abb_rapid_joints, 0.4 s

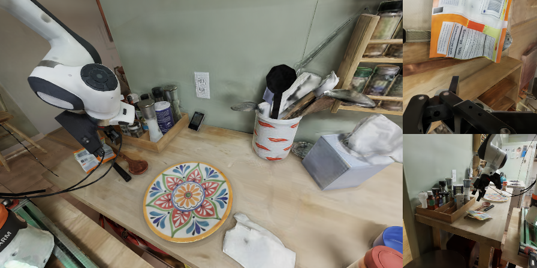R joints 4 -11 -4 -162 72 136 -58, 361 114 106, 14 66 -74, 4 74 67, 88. Camera 110 -494 448, 68 44 -59, 49 -87 -8
MoveAbsJ [3.6,-10.7,-4.2,-162.2,72.0,136.3,-58.2], vmax, fine, tool0;
g_MoveTo 88.2;

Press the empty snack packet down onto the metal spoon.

MoveAbsJ [10.1,-0.6,1.5,-157.0,90.4,144.3,-65.1], vmax, fine, tool0;
